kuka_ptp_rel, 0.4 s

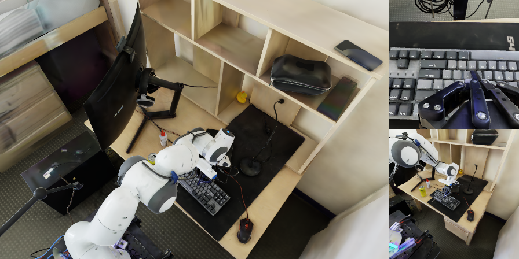R joints -4 44 3 -90 -1 101 0, 543 -16 56, -54 2 -84, 4 100 0, 0. Camera 137 -360 1368, 41 38 -83, 68 -73 0

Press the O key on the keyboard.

PTP_REL {A1 0.02, A2 0.13, A3 -0.01, A4 0.19, A5 0.01, A6 -0.13, A7 0.00}
GRIP(0.4)
